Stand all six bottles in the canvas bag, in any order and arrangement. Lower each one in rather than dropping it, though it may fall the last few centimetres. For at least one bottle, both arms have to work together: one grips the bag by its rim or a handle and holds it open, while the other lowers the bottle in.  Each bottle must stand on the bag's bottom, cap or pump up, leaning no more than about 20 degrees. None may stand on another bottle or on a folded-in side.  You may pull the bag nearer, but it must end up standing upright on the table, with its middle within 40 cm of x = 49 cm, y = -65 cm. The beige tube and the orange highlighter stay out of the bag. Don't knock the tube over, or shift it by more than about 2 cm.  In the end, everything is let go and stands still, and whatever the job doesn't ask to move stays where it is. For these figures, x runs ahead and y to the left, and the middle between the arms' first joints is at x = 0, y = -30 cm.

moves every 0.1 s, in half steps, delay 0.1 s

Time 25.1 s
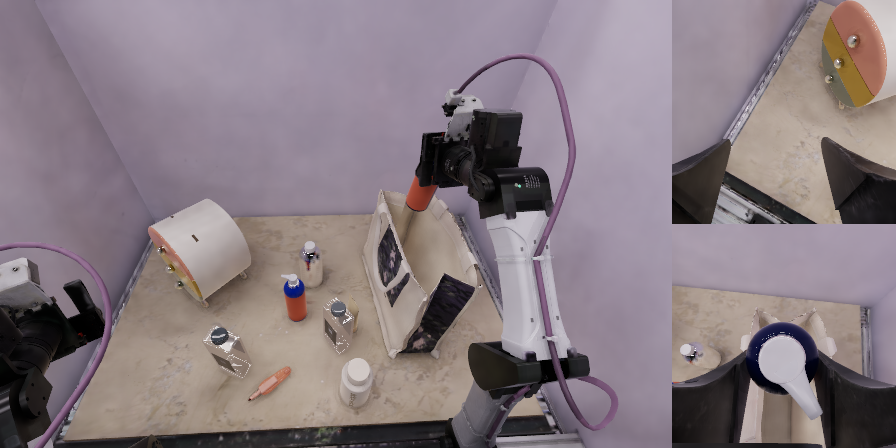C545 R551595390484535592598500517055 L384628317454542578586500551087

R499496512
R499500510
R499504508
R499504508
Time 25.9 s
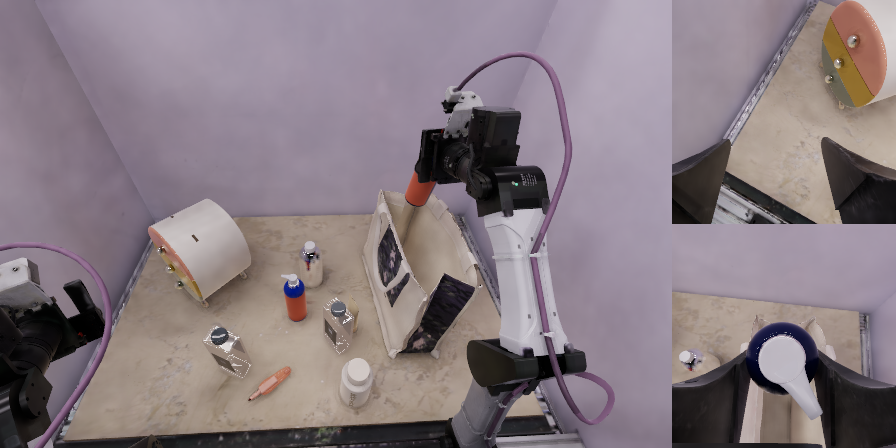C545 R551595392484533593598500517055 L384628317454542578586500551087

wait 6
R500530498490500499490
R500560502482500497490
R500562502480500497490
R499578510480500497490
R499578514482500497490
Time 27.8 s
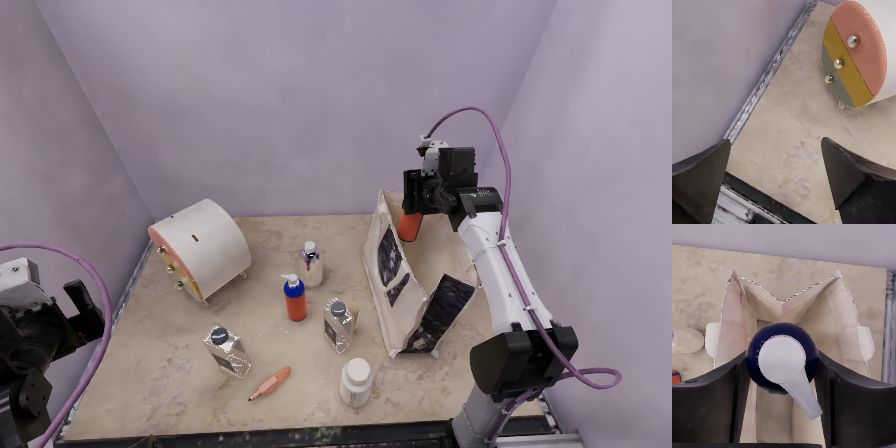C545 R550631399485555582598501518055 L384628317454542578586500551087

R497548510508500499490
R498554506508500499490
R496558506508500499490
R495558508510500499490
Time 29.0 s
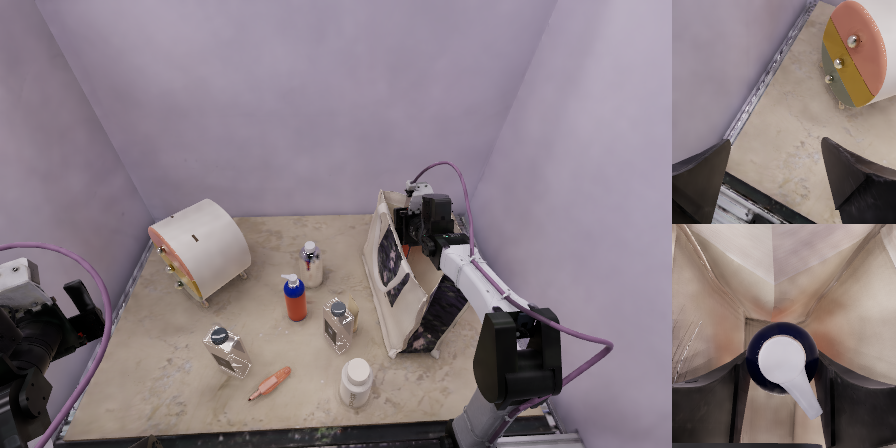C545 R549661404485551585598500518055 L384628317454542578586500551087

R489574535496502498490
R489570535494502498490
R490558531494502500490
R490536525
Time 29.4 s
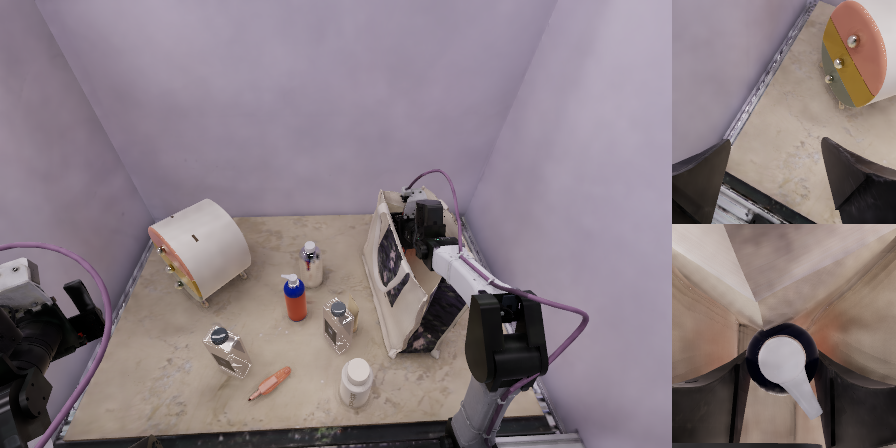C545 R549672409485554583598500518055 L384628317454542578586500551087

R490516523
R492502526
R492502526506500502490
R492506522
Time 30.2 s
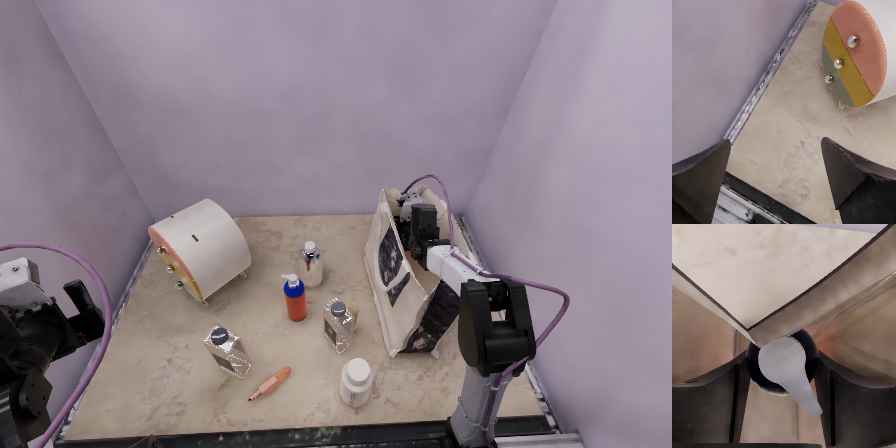C545 R549677413485553583598500518055 L384628317454542578586500551087

R496518504
R496520502
R496522498
R496522498
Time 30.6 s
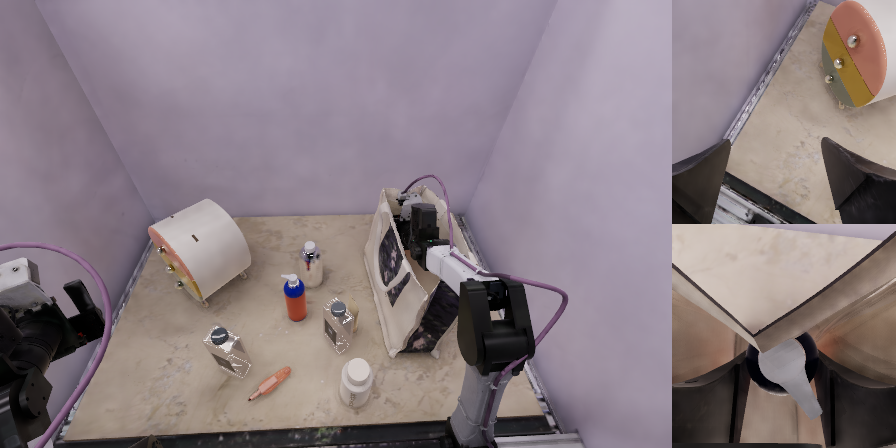C545 R548676414484552584598500518055 L384628317454542578586500551087

R498520496
R496522496
R498520496
R498518494
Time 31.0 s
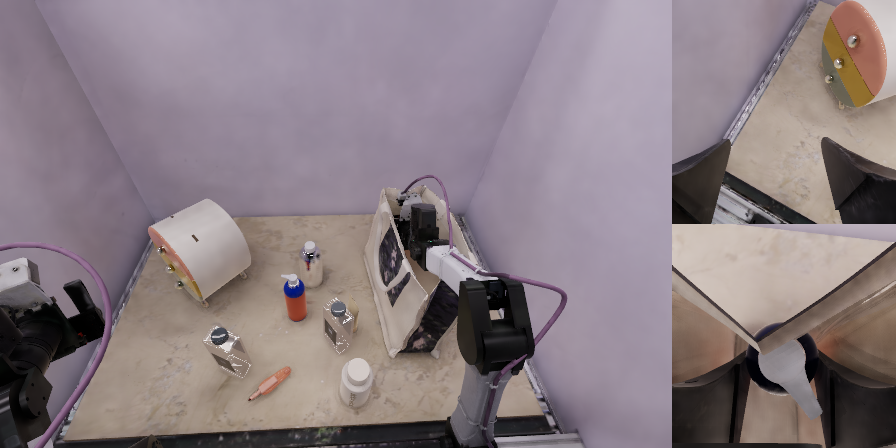C545 R548677414484552584598500518055 L384628317454542578586500551087

R498514494
R498510494
R498506496
R498504498
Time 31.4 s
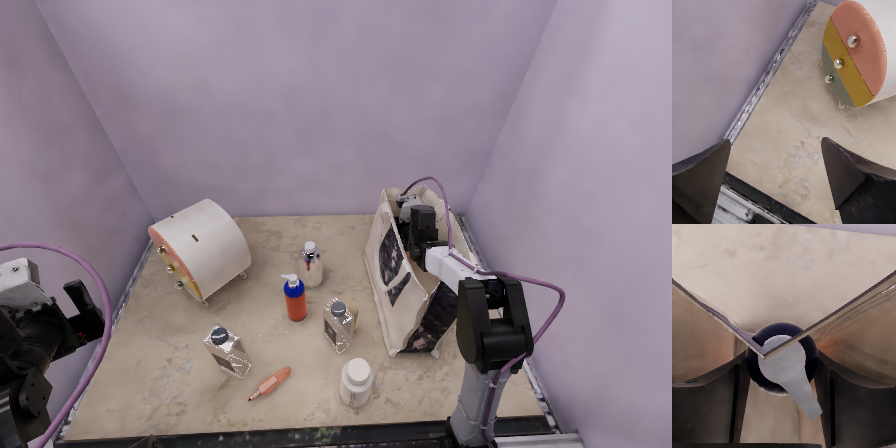C545 R548678413484553583598501518055 L384628317454542578586500551087

hold
hold
hold
R498500498500500502514
R498500498500500502514
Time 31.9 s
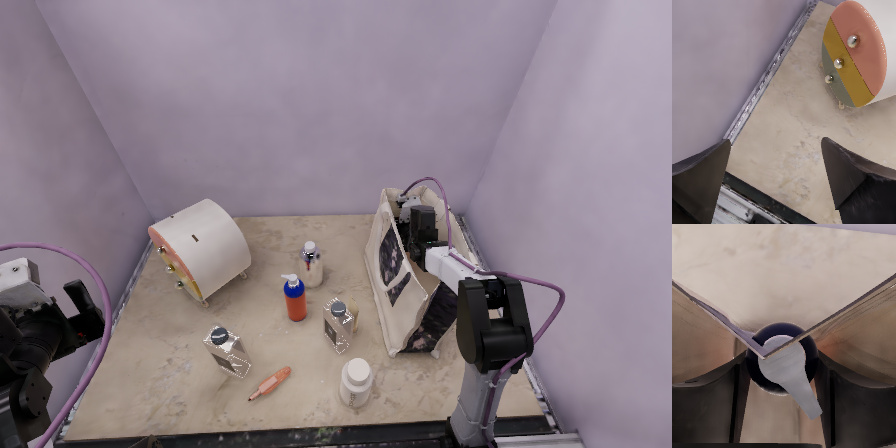C545 R548679413484553583598501518055 L384628317454542578586500551087

R498502498500500502513
R499510492
R501516486490500499500
R501518486490500499500
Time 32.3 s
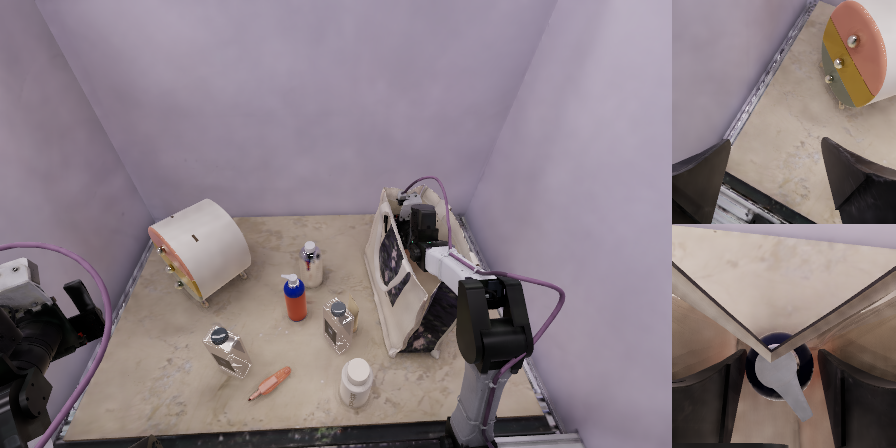C545 R548676415484549586598501518067 L384628317454542578586500551087

R501518486490500499500
R501494484490500499500
R501468482492500499500
R503430482
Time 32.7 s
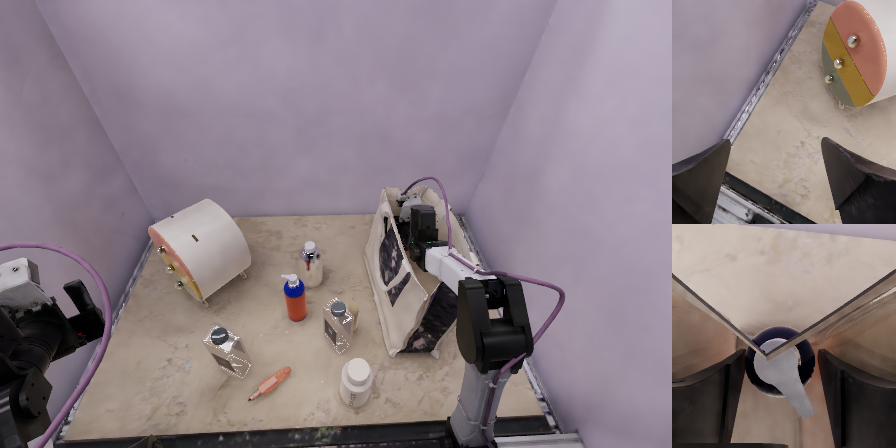C545 R548678414484553584598501518067 L384628317454542578586500551087

R503388488
R503348482508500501500
R504334466510500499500
R508340440506500496500
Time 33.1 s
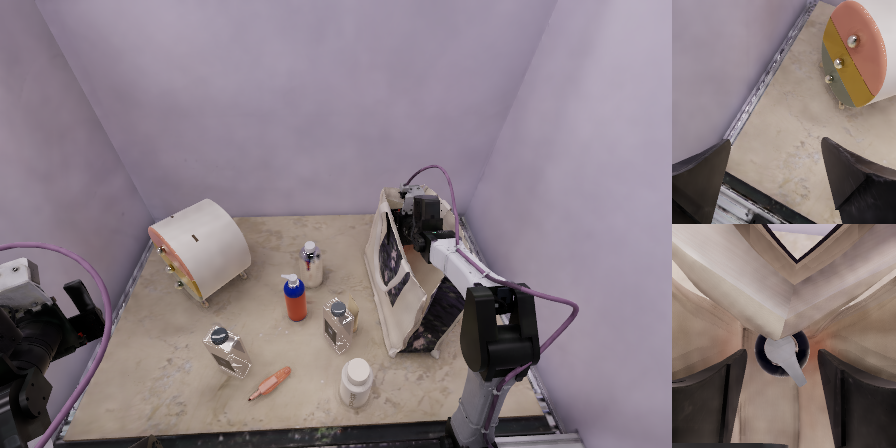C545 R548663411484553584598501518067 L384628317454542578586500551087

R512352421
R511354431
R512354447
R498358450496498496500
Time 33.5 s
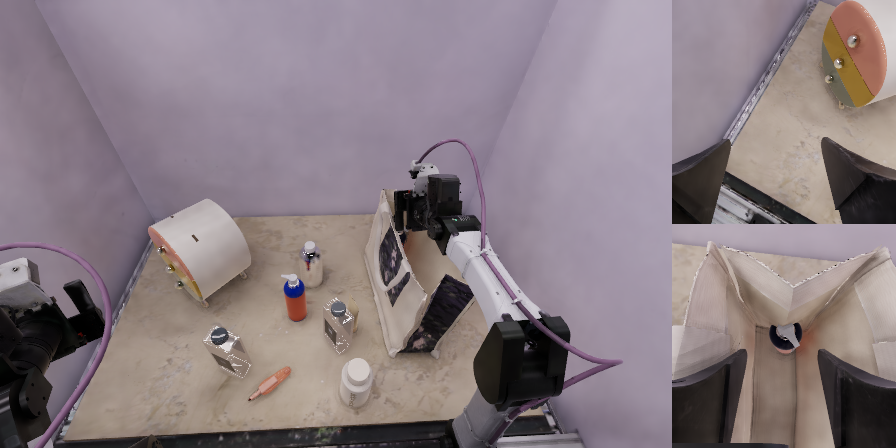C545 R549637402484549586598501518067 L384628317454542578586500551087

R484374439490494495500
R467430425484490495500
R458470419478488492500
R454504418476488492500
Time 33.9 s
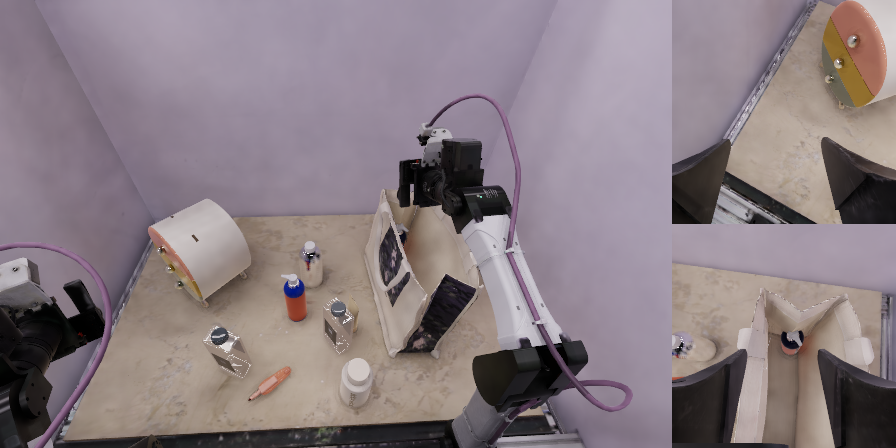C545 R544616394479546586597501523067 L384628317454542578586500551087

R469508436480492493500
R471494436490492493500
R469484430496492496500
R460482421498488496500
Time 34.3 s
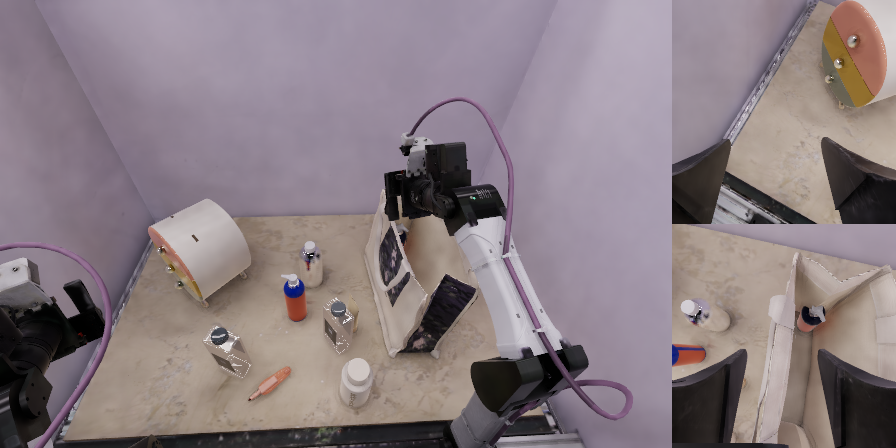C545 R536619384475555580595500530067 L384628317454542578586500551087

R467492433496490496500
R468510440492492495495
R468528444490492495495
R459540435488490493500
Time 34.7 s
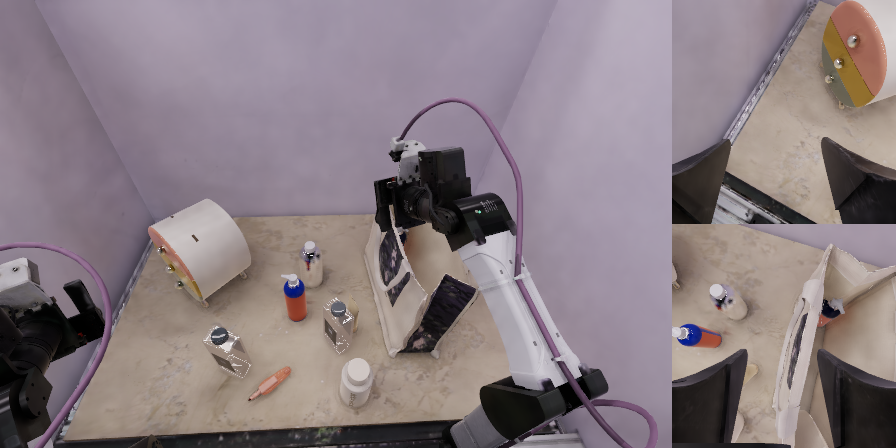C545 R529617374469555577593500537063 L384628317454542578586500551087

R468530446490492495500
R470522446494494496500
R472526446496494496500
R464540437494492494500
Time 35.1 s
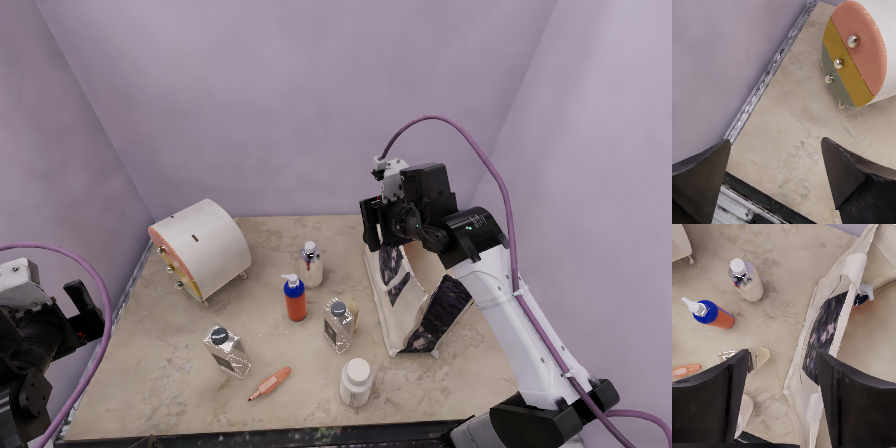C545 R522622363465560572590500544063 L384628317454542578586500551087

R471530454496494496500
R475530460498494498500
R475536462500494498500
R467550454498492496500
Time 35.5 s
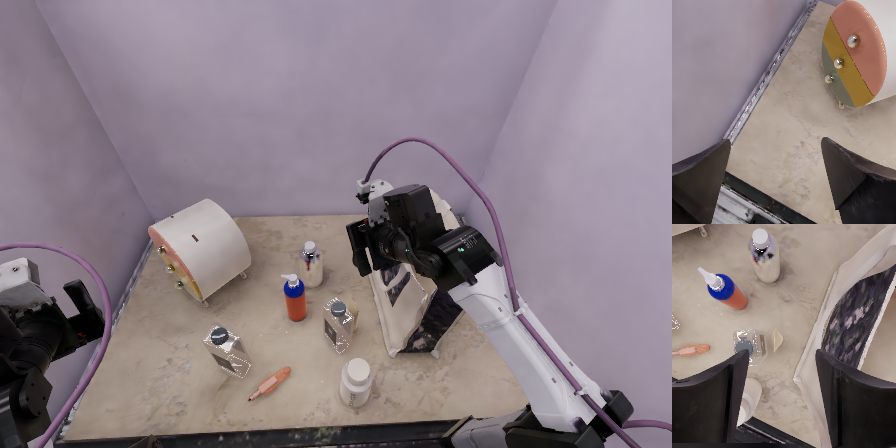C545 R517628355461563567587500550063 L384628317454542578586500551087

R470534466500494498500
R474536474502496500500
R476544478504496500500
R474556470502494500500
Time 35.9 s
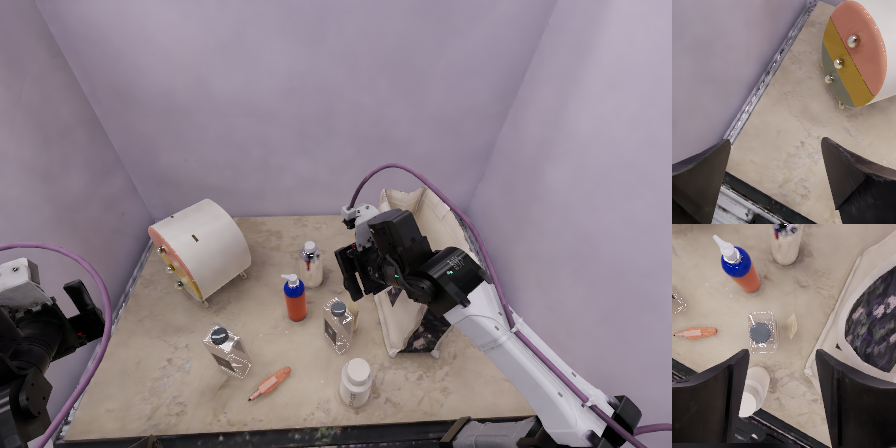C545 R512637345459567562583500556063 L384628317454542578586500551087

R476542476
R478534494506498502500
R483530509508502503500
R487532513506502502500
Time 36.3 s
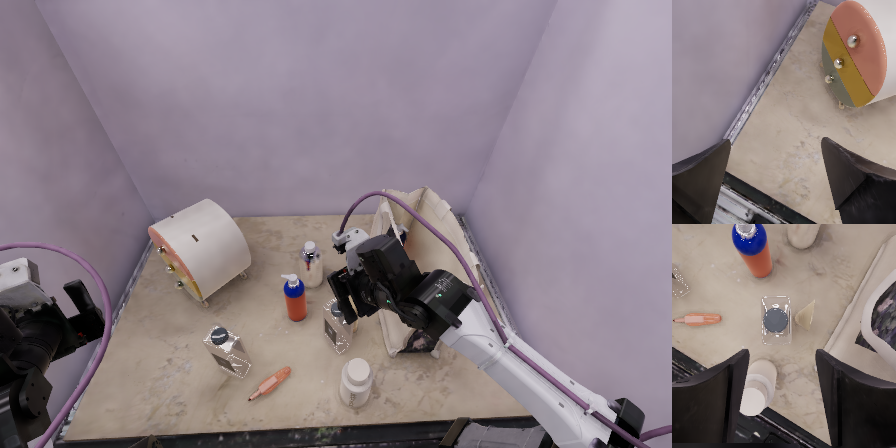C545 R509645340456568559580500560063 L384628317454542578586500551087

R487530513506502502500
R489520513506502502500
R489514513506502504500
R491510513506502504500
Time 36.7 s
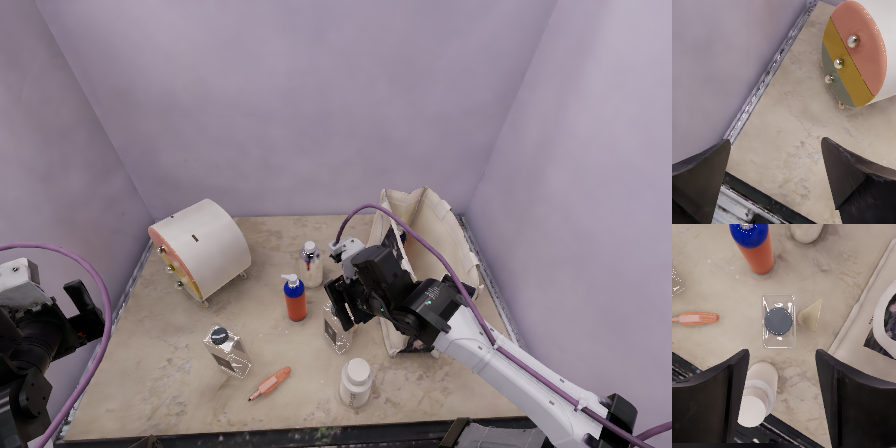C545 R507651340456569558580500560063 L384628317454542578586500551087

R491510511506502502500
R491512509506502502500
R491512509
R495508510
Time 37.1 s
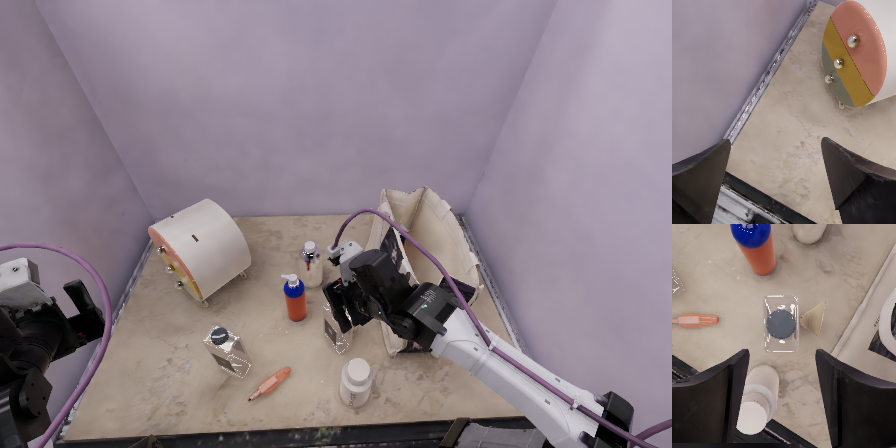C545 R506654340456568558580500560063 L384628317454542578586500551087

R497502512506502500500
R497496512506502502500
R497494512
R499496510
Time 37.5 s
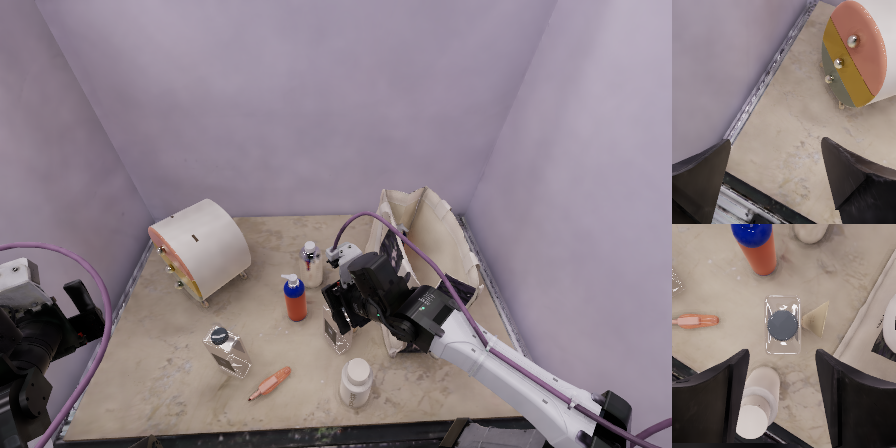C545 R506654340455568558580501560063 L384628317454542578586500551087

R499498510
R501498508
R502500506
R502500504
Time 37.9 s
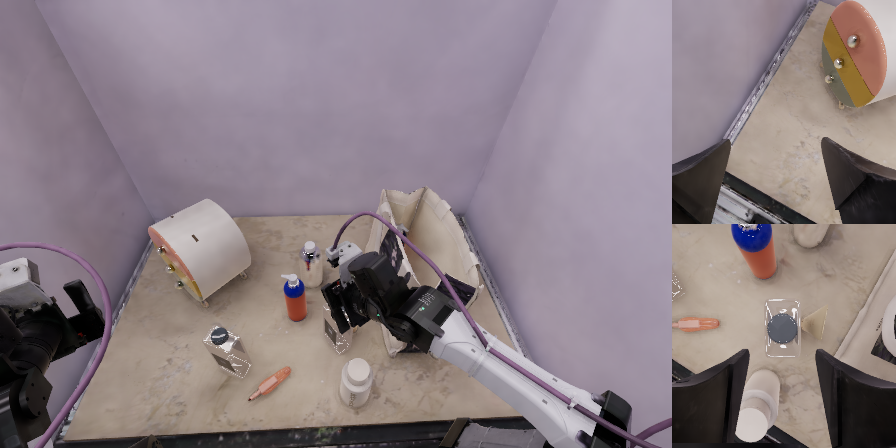C545 R506654341455567560580500560063 L384628317454542578586500551087

hold
hold
hold
hold
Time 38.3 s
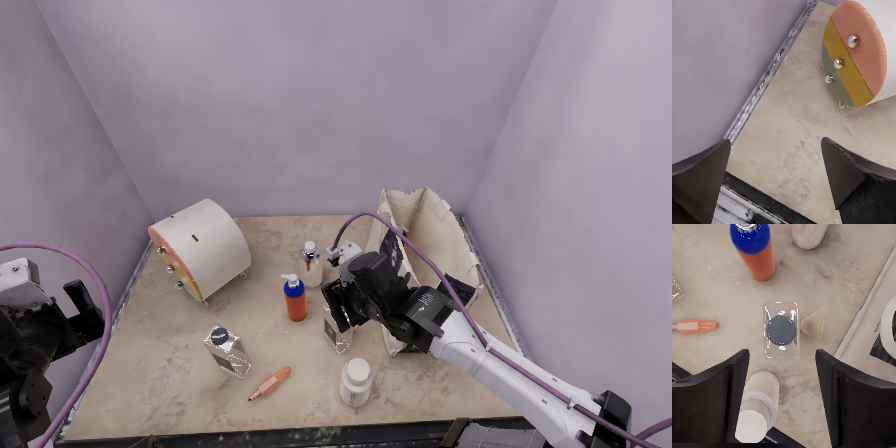C545 R506654341455566560580500560063 L384628317454542578586500551087

R496526506
R491552513
R485576519
R478582524
R474568528
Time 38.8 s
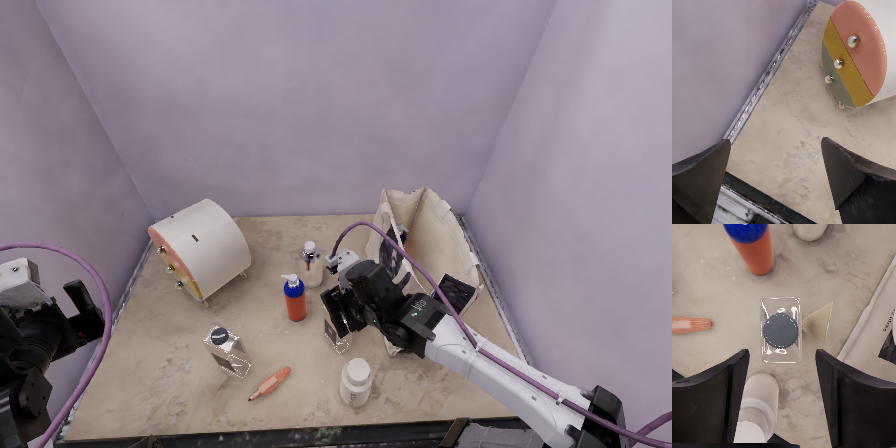C545 R505664342456568559580500560063 L384628317454542578586500551087

R476554526
R480526523504500504500
R487508517506500504500
R491500513
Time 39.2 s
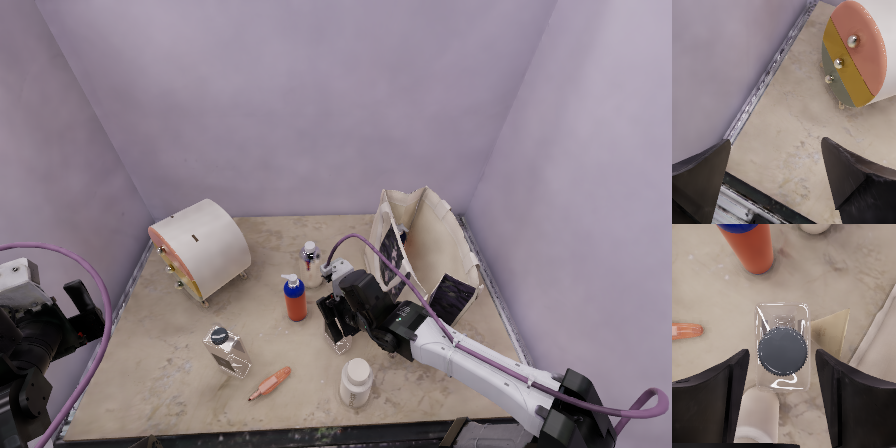C545 R503671344456567560580500560063 L384628317454542578586500551087

R495500508
R498504506
R500506504498500498493
R500506504498500498493
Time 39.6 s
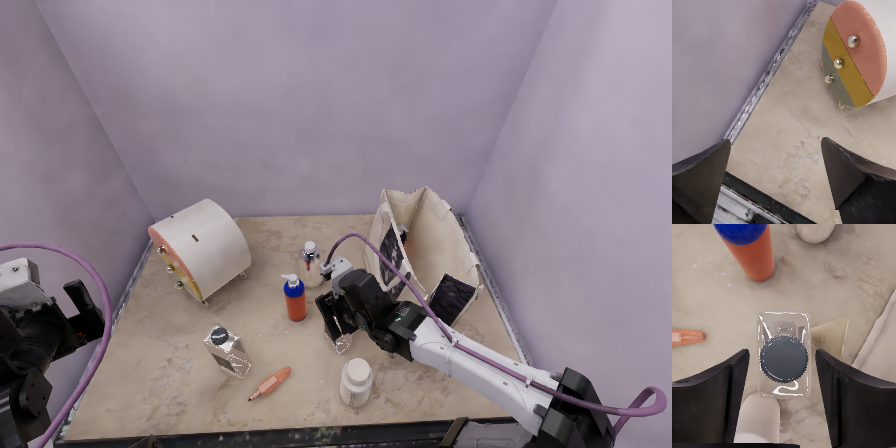C545 R502670345455566560580500560061 L384628317454542578586500551087

R500506502498500498495
hold
hold
hold
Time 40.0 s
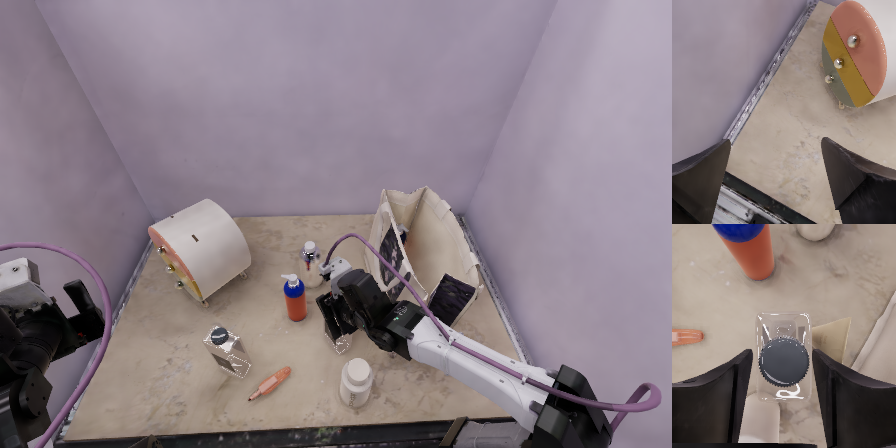C545 R502672345456567560580500559057 L384628317454542578586500551087

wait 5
R500496500500500500460
R500496500500500500460
R500496500500500500460
R500496500500498500460
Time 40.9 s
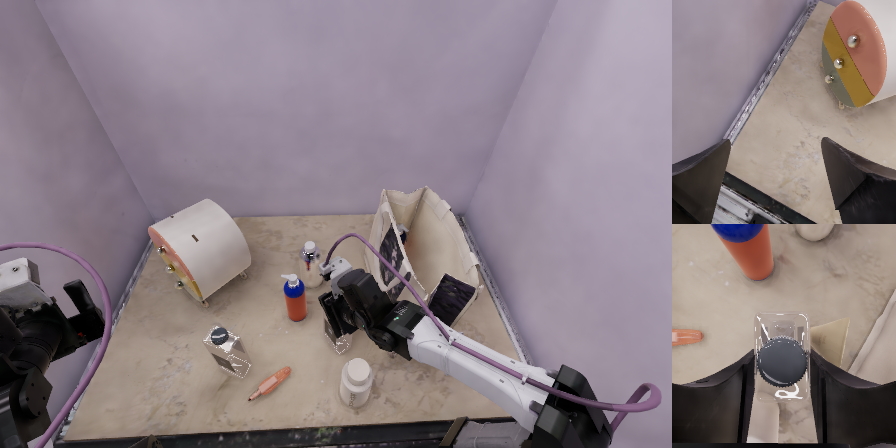C545 R502672345456567560580500559045 L384628317454542578586500551087

R500496500500500500460
R494480506504498502490
R487464511508498505490
R479436511511500509490
R471412512515500511490
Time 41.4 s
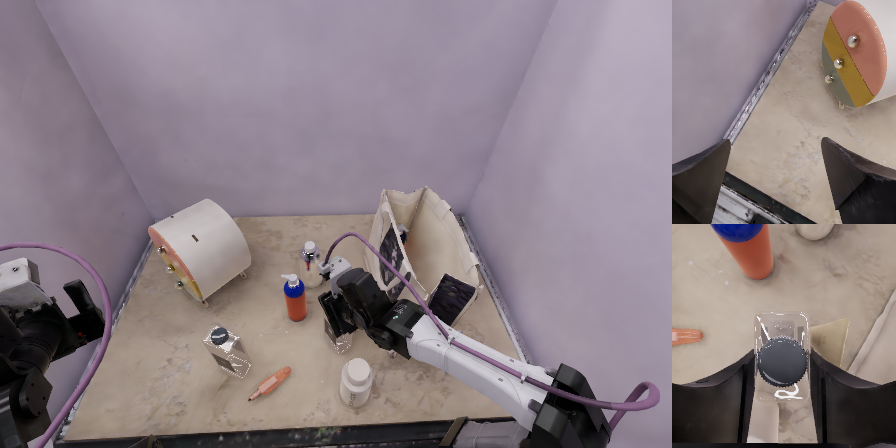C545 R502671345457568559580499560045 L384628317454542578586500551087

R466372506517504515490
R456336503522506522490
R458354505522506524490
R476344504522510526490
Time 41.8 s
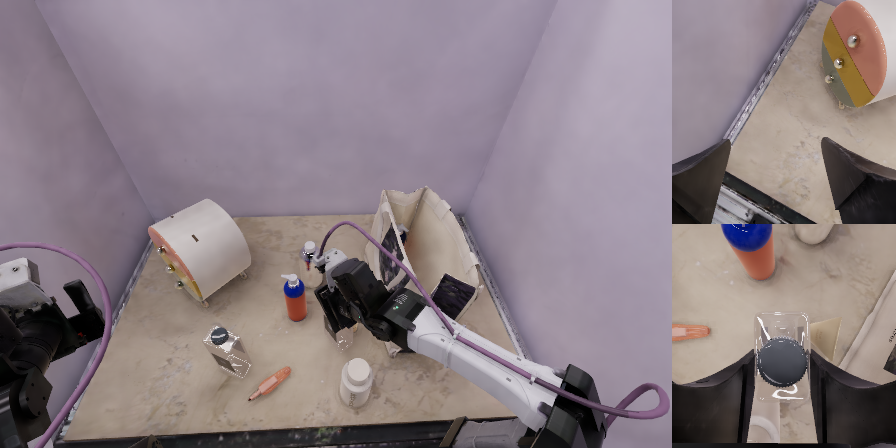C545 R499658344456567560580498560045 L384628317454542578586500551087

R498342502518516523490
R520320503521520520490
R511344509522518522490
R519342513524518524490
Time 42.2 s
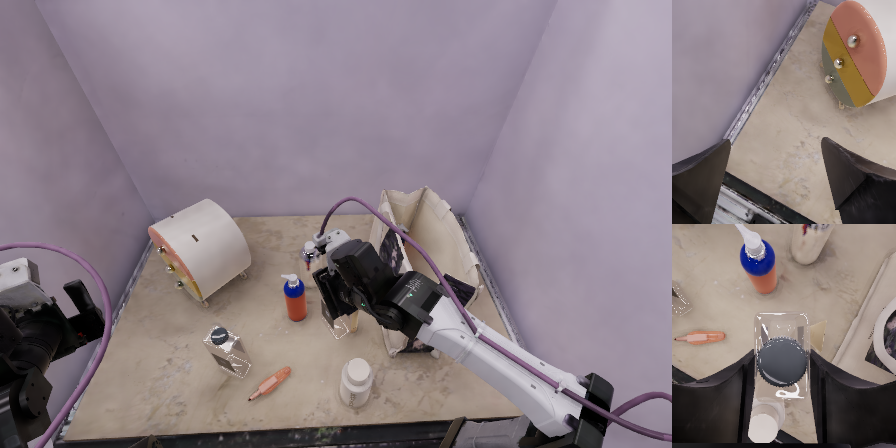C545 R501640344458563565583498556045 L384628317454542578586500551087

R533350516522520522490
R549332520523522520490
R536354523522518522490
R544350535528522524490
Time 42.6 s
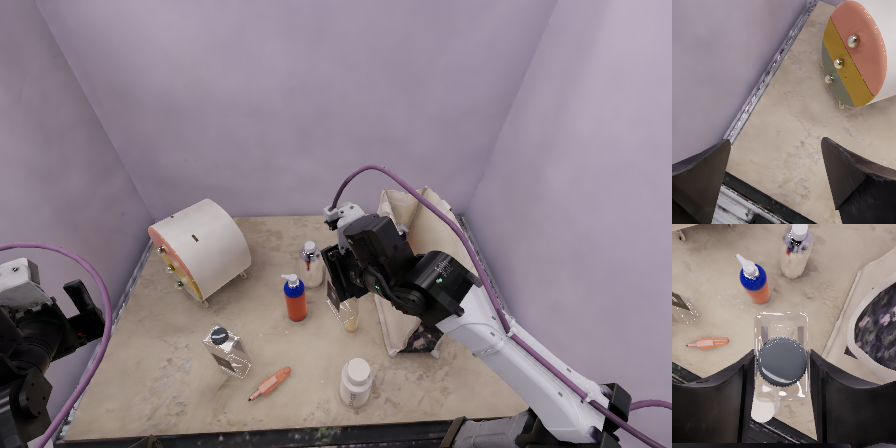C545 R506623345460558570586498551045 L384628317454542578586500551087

R549356538528522522490
R561342545531522520490
R545364539530518522490
R553356538534518523490
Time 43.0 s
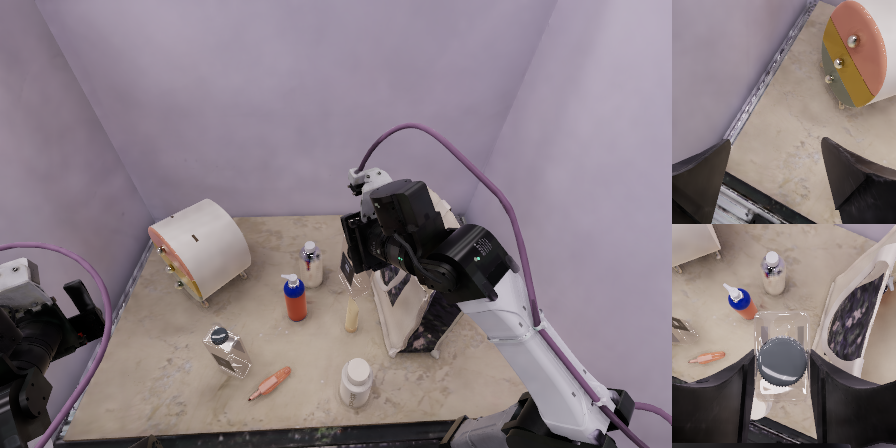C545 R515607350465552578591499541045 L384628317454542578586500551087

R565366541533518518490
R582354552535520519490
R563376543535514519490
R558404534531510514490
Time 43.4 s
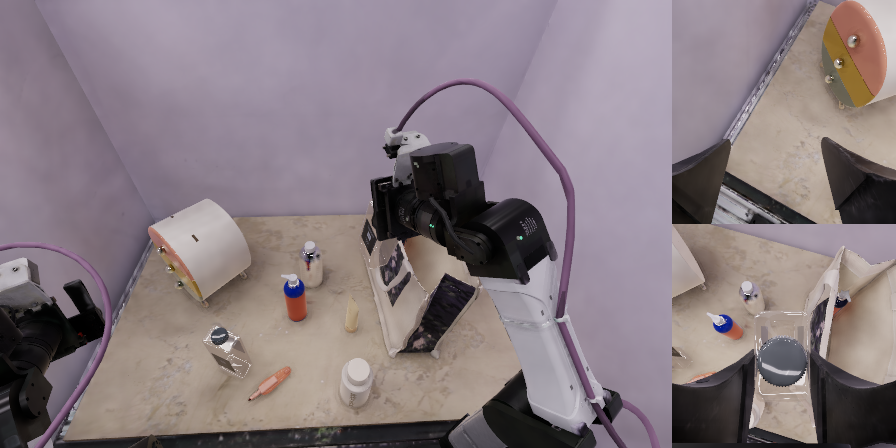C545 R528594358475545586596499529045 L384628317454542578586500551087

R550430526525504510490
R554432532525506512490
R548426536529506512490
R538428533531504512490
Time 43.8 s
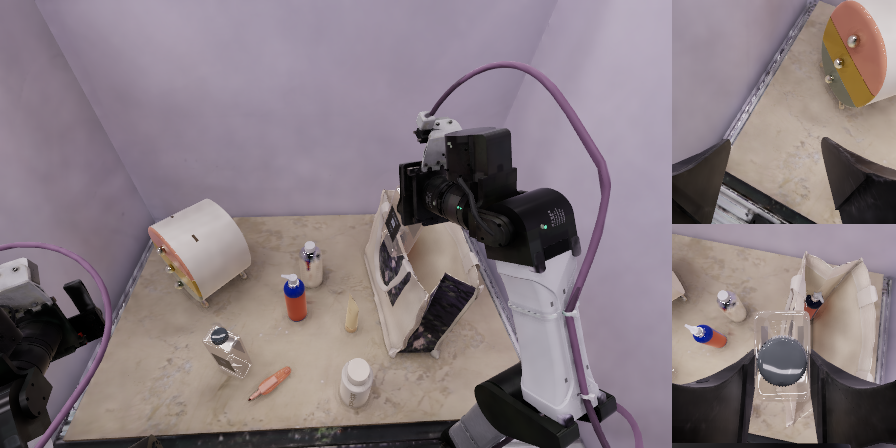C545 R539594362482547586598498522045 L384628317454542578586500551087

R524432528529500512490
R520434528529498512490
R516436527529498510490
R512436527531498510490
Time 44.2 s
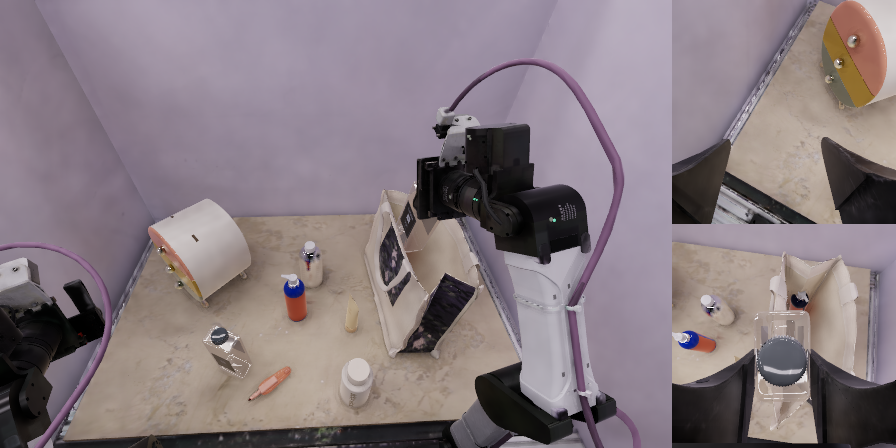C545 R545595364485548586598498518045 L384628317454542578586500551087

R506434525531496510490
R502436524531496510490
R500430524533496508490
R500432526533496508490
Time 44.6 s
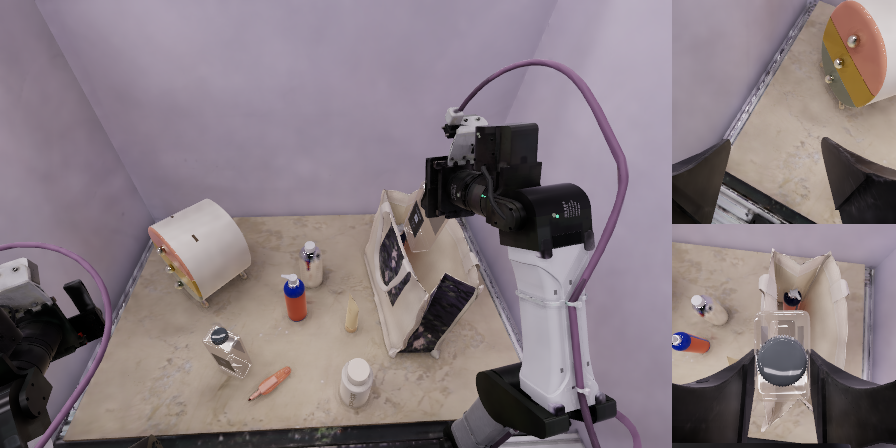C545 R548596365487549586599498516045 L384628317454542578586500551087

R500432528533496508490
R498432528533496508490
R492430526533496508490
R488430525533496508490
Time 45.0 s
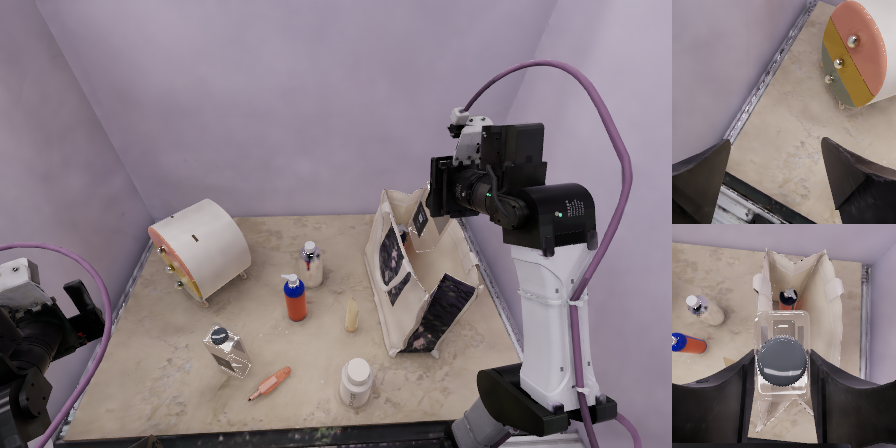C545 R551596366487550586599498516045 L384628317454542578586500551087

R484430525533496508490
R486428523535496509490
R486426521535496509490
R486426521535496509490
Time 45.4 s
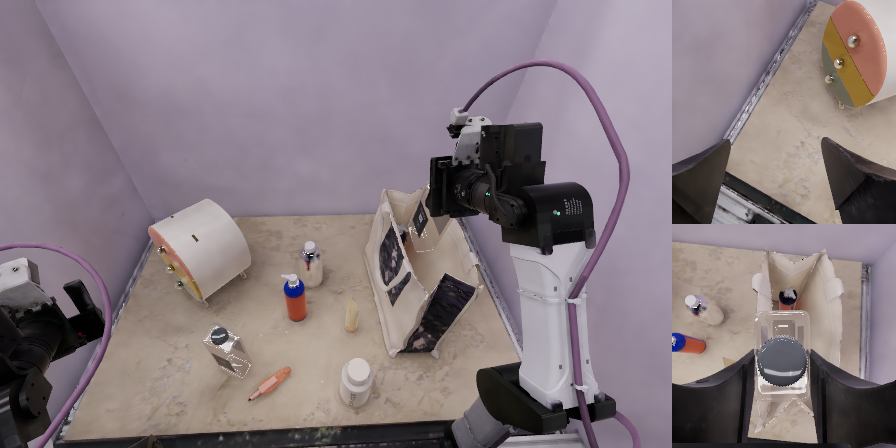C545 R550597367487550586599498516045 L384628317454542578586500551087

R489428517533496508490
R493434516532498506490
R495442514528498506490
R495454514522500504490
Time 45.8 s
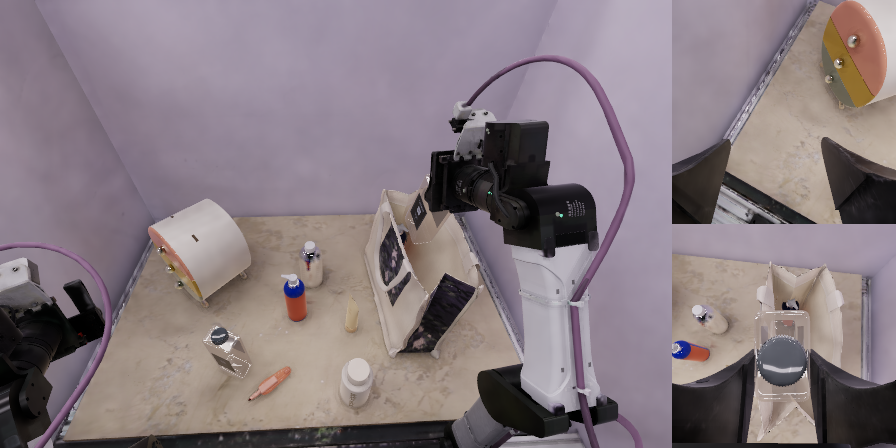C545 R549592367485542589599499517045 L384628317454542578586500551087

R497468516516500503490
R497482518510500503490
R499490514
R499498510
